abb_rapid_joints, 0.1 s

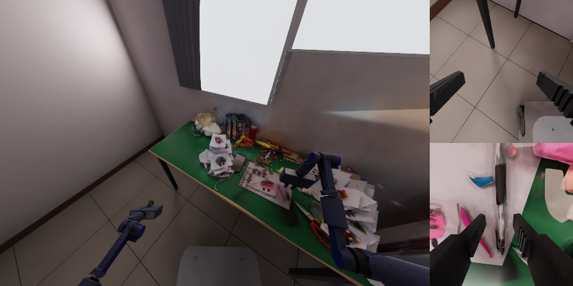R joints -57 79 100 -95 9 112 8, 535 -431 29, 0 0 -100, -30 -95 0, 32. L joints 75 88 -78 -81 8 45 -17, 463 437 -138, 56 1 -83, 1 -100 0, 82. Base. Camera 176 -1 746, 72 3 -69, 2 -100 -2
T_ROB_R: MoveAbsJ [-57.3,78.8,100.2,-94.6,8.7,111.6,7.9], vmax, fine, tool0;
T_ROB_R: g_MoveTo 31.6;
T_ROB_L: MoveAbsJ [75.0,88.5,-78.4,-81.2,8.4,45.4,-16.8], vmax, fine, tool0;
T_ROB_L: g_MoveTo 82.0;
Set_base [0.0,0.0,0.0];

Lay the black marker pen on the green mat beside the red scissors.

T_ROB_R: MoveAbsJ [-57.5,78.8,100.2,-94.5,8.7,111.3,7.9], vmax, fine, tool0;
T_ROB_R: g_MoveTo 30.0;
